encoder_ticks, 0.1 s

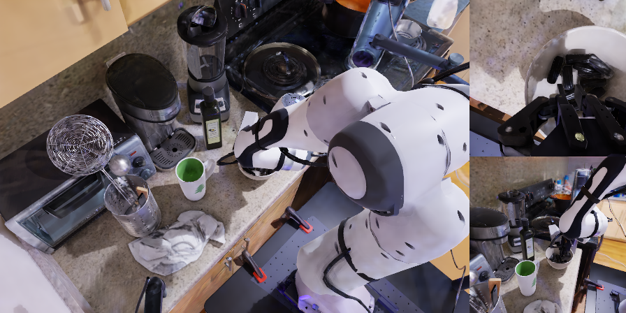R joints -28 -4 7 -163 29 166 105, 361 -143 58, 18 7 -98, 43 -90 1, 22. Camera 65 303 1013, 34 -37 -86, -73 -68 1
1732,2008,2128,189,2377,3934,3241,22

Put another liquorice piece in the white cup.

1742,2072,2130,219,2417,3965,3203,22
